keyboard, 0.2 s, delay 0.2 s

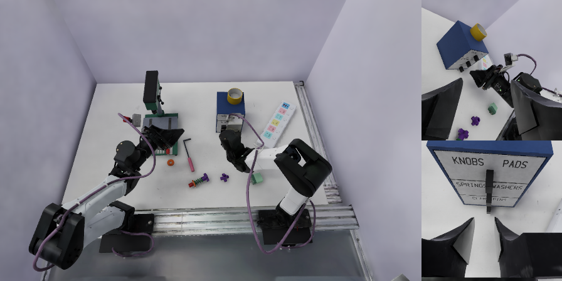R 89 861 545, -3 35 94, 100 -2 4, 30. L -122 709 457, 60 -10 79, 46 -76 -45, 76. Camera 954, 1 86 51, 100 -1 0

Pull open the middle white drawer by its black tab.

R> x1
